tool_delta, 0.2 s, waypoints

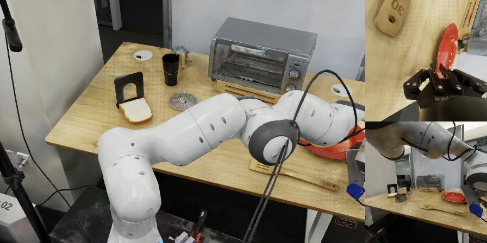R 585 1010 901, -11 65 75, -9 -76 64, 26. Camera 1034, 0 68 73, 100 0 0

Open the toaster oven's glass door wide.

R503506499499502498505
